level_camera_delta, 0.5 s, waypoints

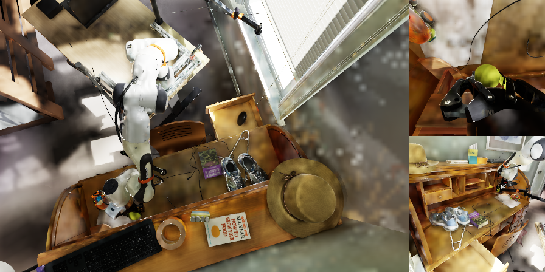R -376 1340 -178, 7 89 -45, 99 0 16, 67. Camera 1642, 0 98 18, 100 0 0

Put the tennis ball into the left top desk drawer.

R527298629506495501461
